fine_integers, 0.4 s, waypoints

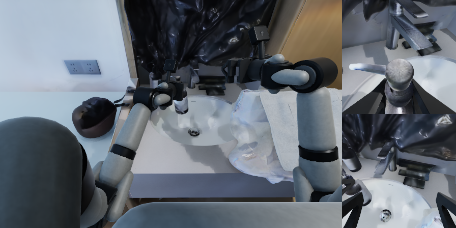R 563 -158 254, 87 25 -42, 27 -96 -1, 90. L 633 22 121, 79 -45 -42, -42 -89 15, 29. Base. Camera 65 59 538, 70 0 -71, 0 -100 0
56254,-15753,25424,-25045,-3305,-15906,8954,63313,2216,12126,23455,-4054,14323,2869,0,0,0

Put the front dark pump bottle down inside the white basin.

56231,-15735,25435,-25035,-3304,-15907,8926,61515,-6669,3747,22637,-4227,13971,0,0,2,2
